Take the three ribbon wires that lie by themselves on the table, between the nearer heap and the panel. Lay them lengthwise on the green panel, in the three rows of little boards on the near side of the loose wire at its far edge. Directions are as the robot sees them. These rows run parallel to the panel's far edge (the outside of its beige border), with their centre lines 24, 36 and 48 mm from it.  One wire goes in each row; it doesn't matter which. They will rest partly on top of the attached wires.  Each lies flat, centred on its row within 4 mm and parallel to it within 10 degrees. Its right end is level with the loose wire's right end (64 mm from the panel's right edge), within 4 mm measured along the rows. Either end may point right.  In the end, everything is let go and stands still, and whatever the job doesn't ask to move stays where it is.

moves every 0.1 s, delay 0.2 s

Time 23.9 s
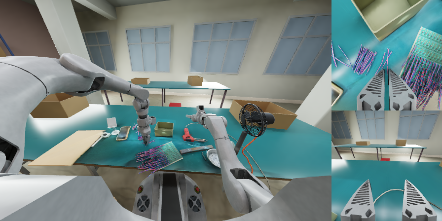C527 R568610445500544590600500500119e558590287 L467638381499600501573501432012e443498328 E500527

L501503499
L501503499e505498500
L501502499e506497500
L500500500
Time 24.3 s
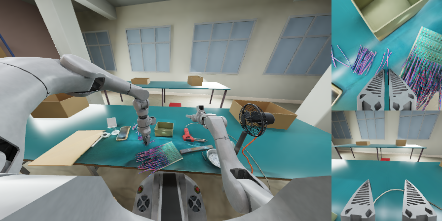C527 R568610445500544590600500500119e558590287 L466639381499600500573501432012e443498328 E500527

hold
hold
hold
hold
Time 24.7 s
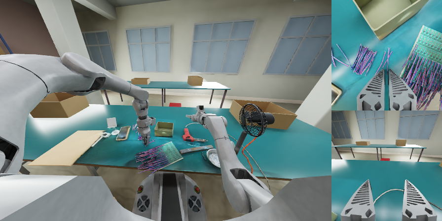C527 R568610445500544590600500500119e558590287 L466639381499600501573501432012e444498328 E500527

L502501499
L504502499
L504502499500499500495
L504502499500499499495
L503502499500500499495
L503501498
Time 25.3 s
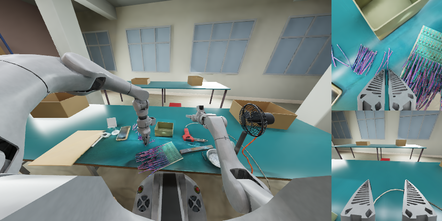C527 R568610445500544590600500500119e558590288 L466639381499600501574501432004e444498328 E500527

L503501498
L503501498
L503501498
L503501498
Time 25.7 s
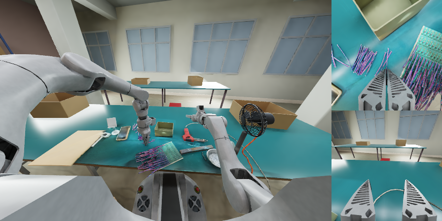C527 R568610445500544590600500500119e558590288 L467639382499600501573501432002e444497328 E500527

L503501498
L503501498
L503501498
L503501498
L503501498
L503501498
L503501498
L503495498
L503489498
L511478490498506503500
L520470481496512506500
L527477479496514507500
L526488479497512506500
